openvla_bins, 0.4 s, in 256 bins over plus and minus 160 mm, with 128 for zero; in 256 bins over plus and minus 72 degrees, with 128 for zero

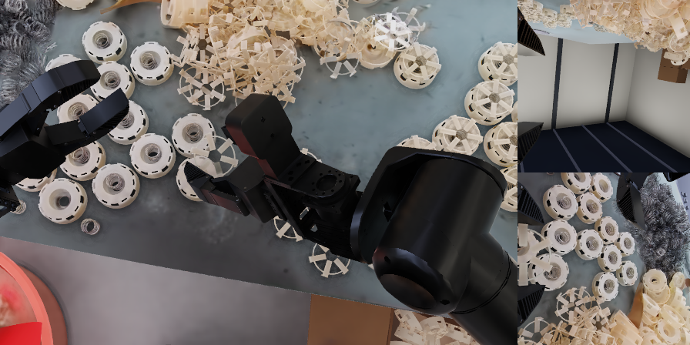R -63 -26 659, -63 -28 73, 66 -68 31, 62. L -167 -100 573, 83 -56 0, -17 -25 -95, 70. Camera 745, 0 -23 -97

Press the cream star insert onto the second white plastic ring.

108 139 149 122 152 123 134 123 128 128 129 129 129 204
